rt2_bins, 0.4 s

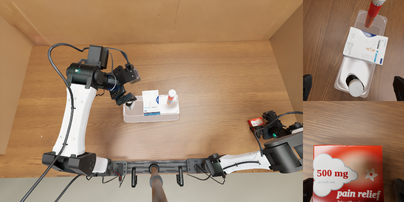R 187 -567 24, 42 10 -90, 22 -98 0, 94. L 317 105 295, 15 -55 -82, -95 -31 3, 95. Camera 52 27 912, 32 -1 -95, -3 -100 0

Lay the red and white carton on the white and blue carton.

0 128 128 129 128 128 128 1 125 164 125 127 127 147 1
